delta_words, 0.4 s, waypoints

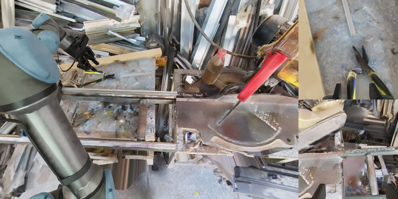R 717 341 201, 4 88 48, 99 1 -11, 88. L -311 695 607, 49 87 -5, -11 0 -99, 44. Camera 763, -2 87 49, 100 2 0

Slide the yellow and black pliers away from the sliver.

R right 0 L up 108 tipaway 0 open 44
